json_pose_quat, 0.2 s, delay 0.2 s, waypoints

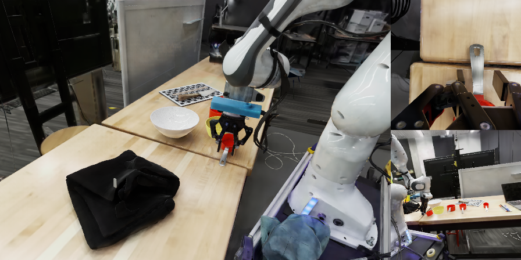R 287 33 32, -10 24 -96, 95 32 -1, 43. Camera 35 587 469, 48 -70 -53, -79 -61 8
{"arm": {"position": [0.287, 0.033, 0.032], "rotation": [0.111, -0.578, -0.805, -0.072], "gripper": 0.043}}

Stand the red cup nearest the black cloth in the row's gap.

{"arm": {"position": [0.285, 0.033, 0.023], "rotation": [0.106, -0.576, -0.807, -0.073], "gripper": 0.038}}
